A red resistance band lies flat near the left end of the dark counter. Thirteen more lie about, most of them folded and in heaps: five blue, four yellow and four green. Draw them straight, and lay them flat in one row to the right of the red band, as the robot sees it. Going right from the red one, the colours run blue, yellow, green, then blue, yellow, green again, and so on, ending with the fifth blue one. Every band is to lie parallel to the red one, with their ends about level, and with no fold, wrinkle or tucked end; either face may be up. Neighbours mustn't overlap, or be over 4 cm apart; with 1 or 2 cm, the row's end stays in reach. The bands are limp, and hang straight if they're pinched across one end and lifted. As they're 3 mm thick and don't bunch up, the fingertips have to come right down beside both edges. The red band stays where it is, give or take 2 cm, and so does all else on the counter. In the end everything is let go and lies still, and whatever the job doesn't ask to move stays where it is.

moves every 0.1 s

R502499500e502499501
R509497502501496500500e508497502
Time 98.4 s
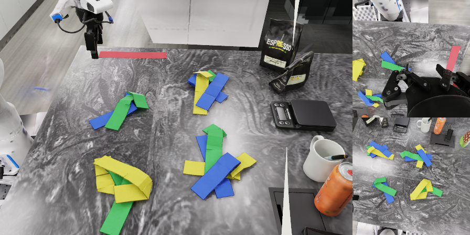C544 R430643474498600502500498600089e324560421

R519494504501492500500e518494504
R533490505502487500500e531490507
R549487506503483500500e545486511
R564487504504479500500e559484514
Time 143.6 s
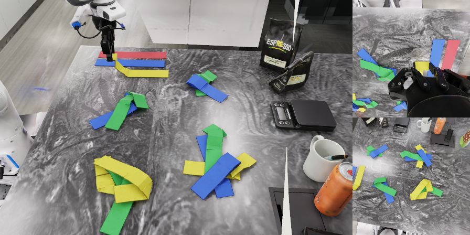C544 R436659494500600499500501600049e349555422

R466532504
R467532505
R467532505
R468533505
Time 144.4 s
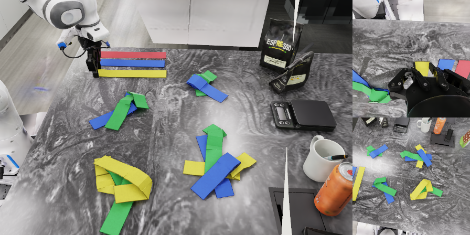C544 R420678493500600499500501600049e345555421

R493498508
R496496508
R497496508
R498496508
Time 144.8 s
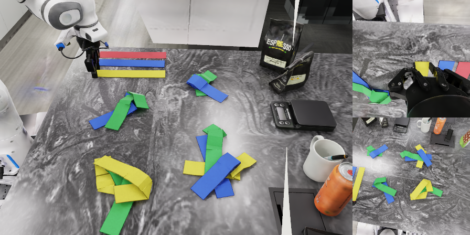C544 R419678493500600499501501600049e344555420

R498497508
R498497508500502500517
R499497506500501500517
R501497505500500500517
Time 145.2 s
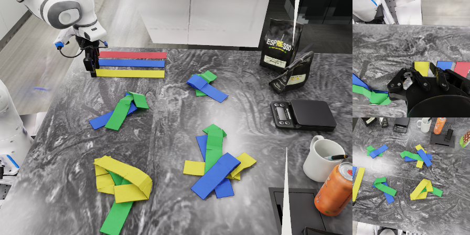C544 R418678494500600500502500600055e344555420

R502497503500500500512
R502497501
R501497500
R500486499
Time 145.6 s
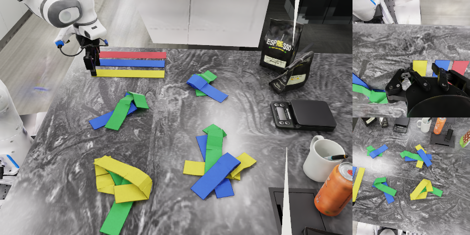C544 R419677495501600501502499600066e343555420

R500474498
R499452497
R499435496
R499447495
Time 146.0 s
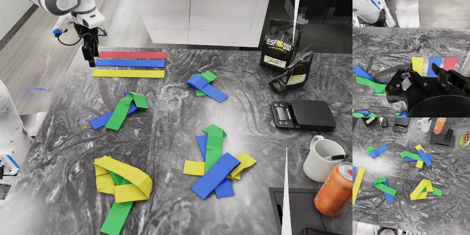C544 R419665497501600501502499600066e340556417

R500466493
R500487491
R500499491
R502502493
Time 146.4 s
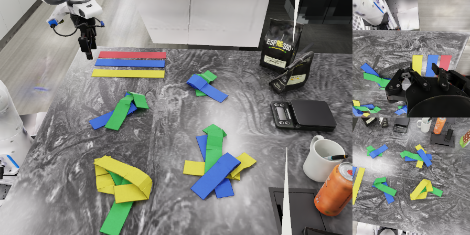C544 R418658496501600500503500600066e336557414

R502502496
R502502499
R501501500
hold
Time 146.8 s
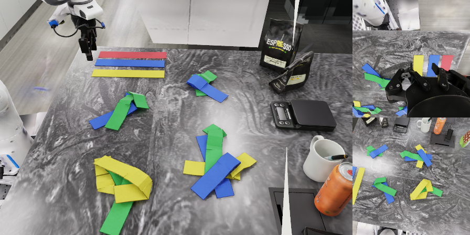C544 R418659495500600500503500600066e336557414

hold
hold
hold
hold
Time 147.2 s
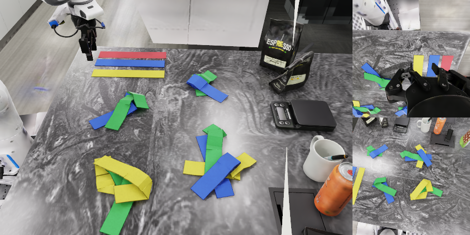C544 R418659495500600500502500600066e336557415

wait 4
R503500497500503500500e501500501
R512501489500510501500e500500502
R525501475500522501500e500500505
R537501459500535501500e499499507
R546501443499547501500e499499509
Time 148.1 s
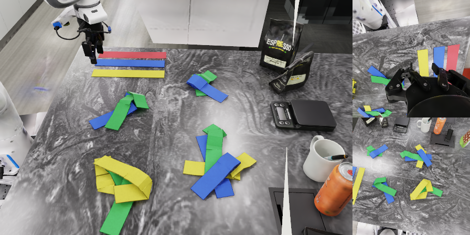C544 R426659487499600501524499597066e336557416

R550502428499556502500e498500511
R549502415498563502500e498500512
R545502406498568502500e499500513
R537502401497570502500e499500512
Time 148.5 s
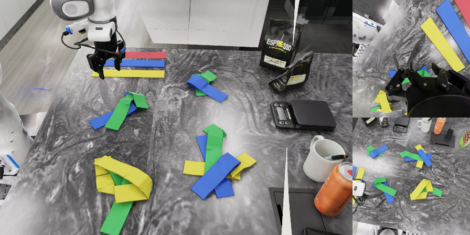C544 R441659461497600502576501564066e336557419

R528503401497570503500e499500512
R518503404497567503500e500500511
R510503413497561503500e500500510
R503502425497553503500e500500509
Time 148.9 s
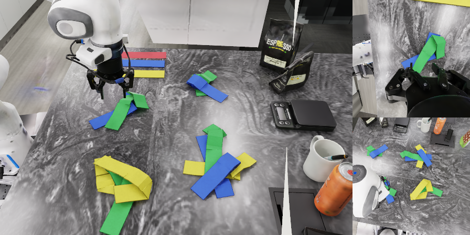C544 R448660431496600503600504504066e336556423

R499502442498543502500e499500507
R497501462498531502500e499500505
R497501481498518501500e499500503
R497500494498510501500
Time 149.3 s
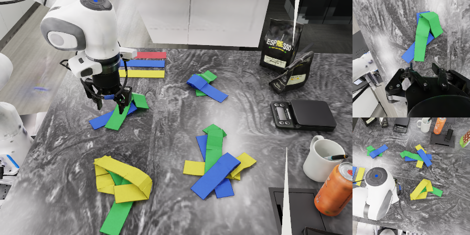C544 R448660418496600505597505475066e337556424

R498500500498505501500
R498500501498504501500
R498500501498503501500
R498500501498502500500
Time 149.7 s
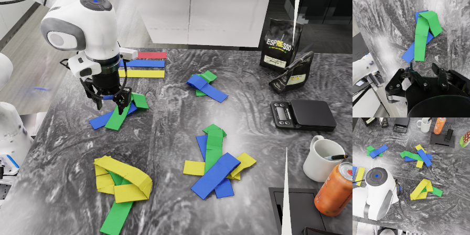C544 R447660418496600504596506472066e337556424

hold
R499500502
R499500502
hold
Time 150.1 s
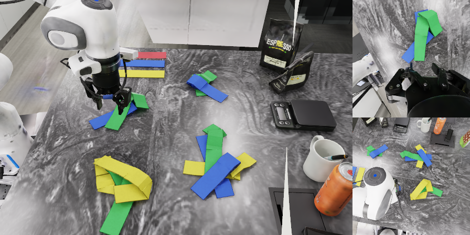C544 R447660418495600503596505471066e337556424

hold
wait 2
R498515501
R498530501
R499535501
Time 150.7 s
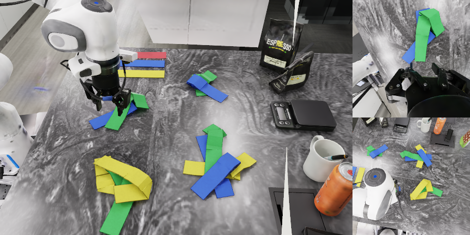C544 R446663418495600503596506471066e337556424

R500540501
R502541501
R503536501
R503531501
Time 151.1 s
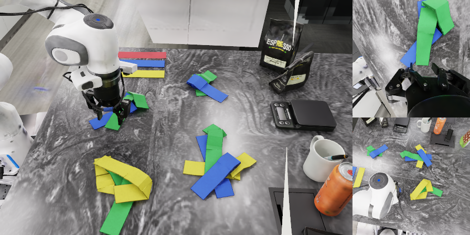C544 R445673418495600503596506471066e341556424

R504523501
R504517501
R505511501
R504509501
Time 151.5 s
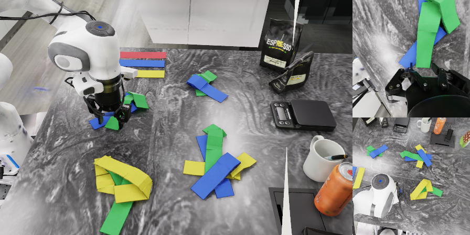C544 R445677419494600502596506471066e344555424

R504507501
R504506501
R504506501
R504506501
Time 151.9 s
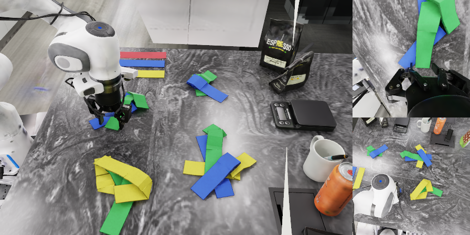C544 R446677418495600502596506471066e344555424

R503506501
R502504501
R501502501
hold
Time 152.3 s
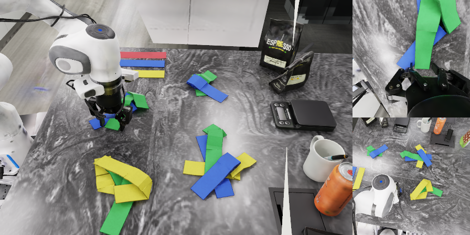C544 R446679418496600502596505471066e345555424

R500499501501500500460
R500499501500500500460
R500499501500500500460
R497500501500500501460
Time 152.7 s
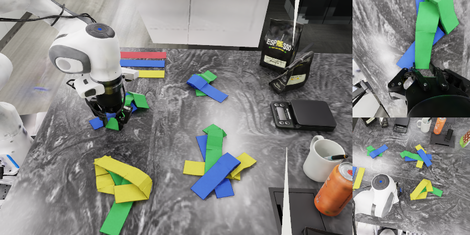C544 R447679419496600502596504471050e345555424

R498501500500500501460
R498501500500500501460
R498496500500500501460
R498491500
R499481500
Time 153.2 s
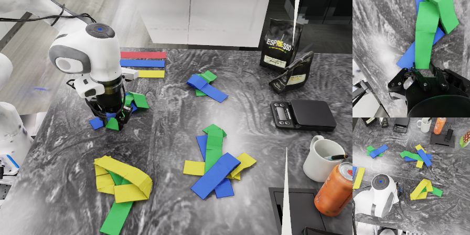C544 R447678419496600502596504471049e345555424

R499470500
R502454507
R504442513
R506432521500494500490
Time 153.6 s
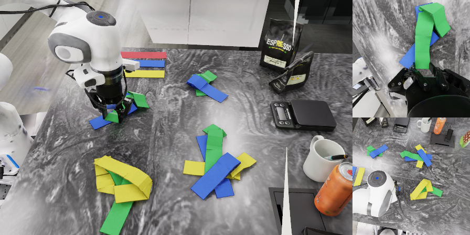C544 R448669421495600502596505472049e341556424

R507428526501488499490
R507426529501482499490
R507426530501479499490
R507426529501477500490
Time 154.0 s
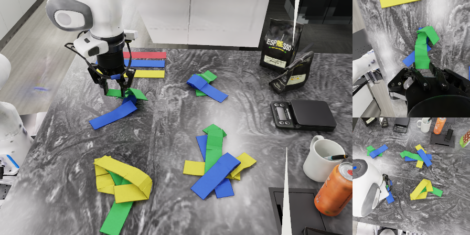C544 R451650430497600502599504488049e336557424

R508426529501477500490
R508426529501476500490
R508427529501476500490
R504430527501476500490
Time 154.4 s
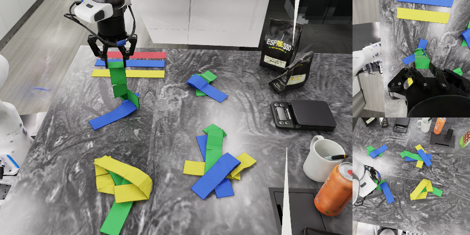C544 R452630440498600502599502511049e335557423

R501433526500477501490
R492438525500477501490
R485443523500477501490
R476449521500477501490
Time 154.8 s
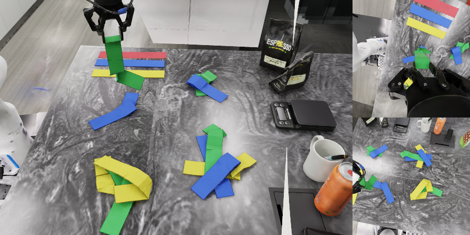C544 R451615448498600502595501531049e336557422

R468453519500477500490
R465459514500477500490
R464463511500476499490
R470470506500477499490
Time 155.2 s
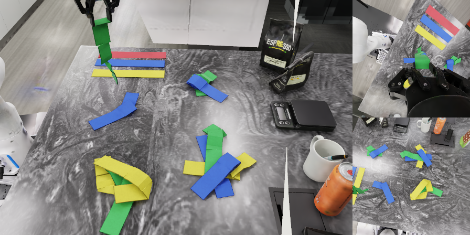C544 R441604456498600501584501554049e332557420

R476475503500477499490
R485482498500484500490
R492487495500490500490
R496490493500495501490
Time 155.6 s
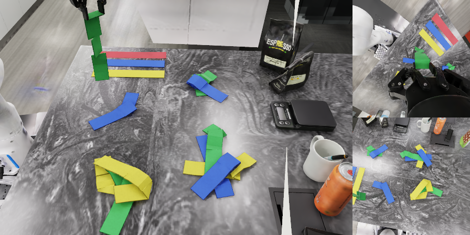C544 R437601458499600501575500567049e329558419

R497491492
R497491492
R498491492
R499491493
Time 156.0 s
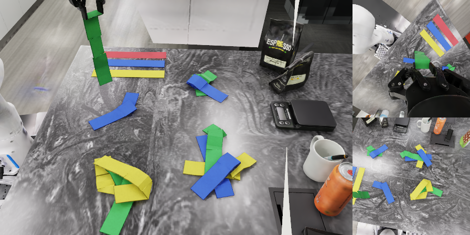C544 R437600457498600501574501568049e329558419

R500494495
R500497497
hold
hold
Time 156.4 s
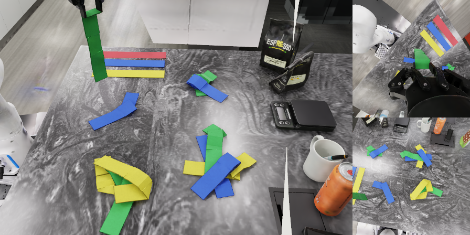C544 R436599457497600502573501568049e330558418

hold
hold
hold
hold
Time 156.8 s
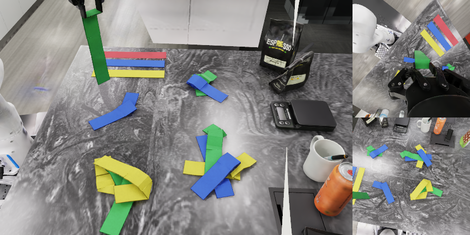C544 R437599456497600501573501568049e330558418

hold
hold
hold
hold
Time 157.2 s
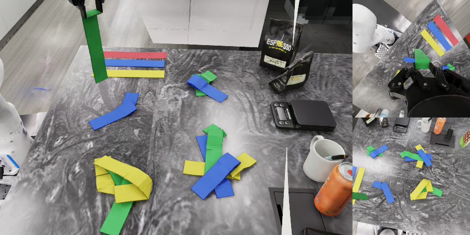C544 R437599456497600501573501568049e330558418

hold
hold
hold
hold
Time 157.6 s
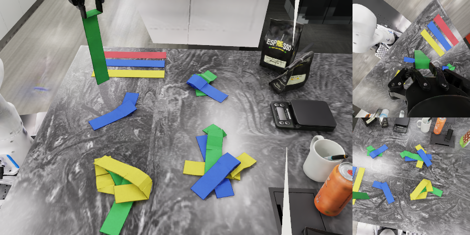C544 R437599456497600501573501568049e330558418

hold
hold
hold
hold
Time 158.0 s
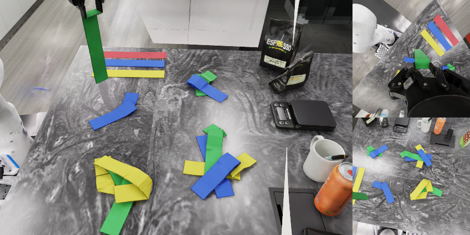C544 R437599456497600501573501568049e330558418

hold
hold
hold
hold
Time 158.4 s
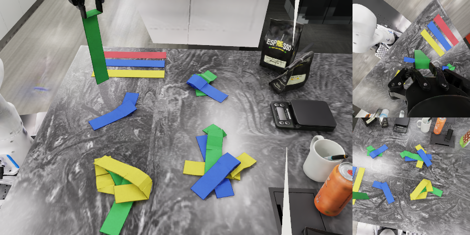C544 R437599456497600501573501568049e330558418

hold
hold
hold
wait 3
R492502507500495500490e496501496
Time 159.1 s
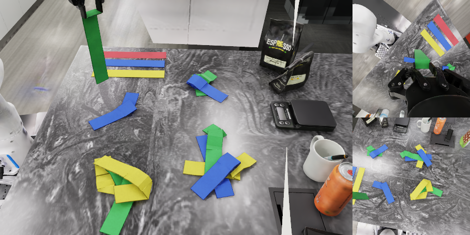C544 R437599457497600501573501568049e330558418

R470507525501482502490e491504488
R439514544502465505490e484508475
R408521554503449509490e480512461
R390524551504442510490e479516452
